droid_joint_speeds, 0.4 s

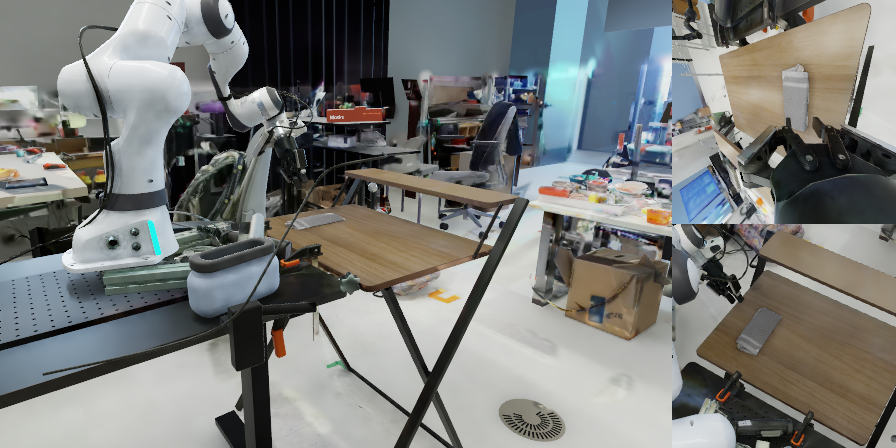R joints 50 46 -13 -89 -24 109 49, 544 290 116, 6 -61 -79, -4 79 -62, 44. Camera -150 -989 388, 52 81 -27, 84 -54 0

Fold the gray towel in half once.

[0.00, 0.00, 0.00, -0.01, 0.00, 0.01, 0.00, 0.51]
